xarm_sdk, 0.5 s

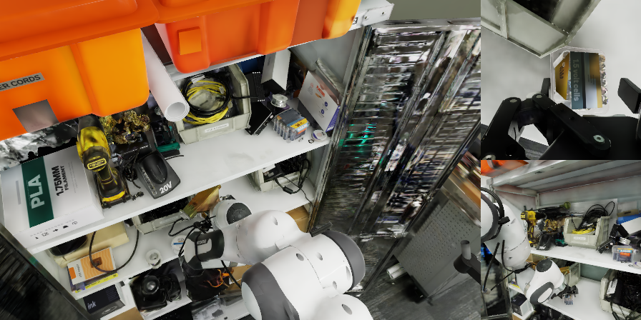R 746 47 37, 58 5 -81, 42 -88 24, 78. Camera 95 214 1150, 58 -24 -78, -37 -93 1
arm.set_servo_cartesian([746.4, 46.9, 37.3, 163.3, -31.7, 34.4])
arm.set_gripper_position(758)

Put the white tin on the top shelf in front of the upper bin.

arm.set_servo_cartesian([670.3, 80.5, 77.7, 168.8, -28.4, 36.6])
arm.set_gripper_position(761)
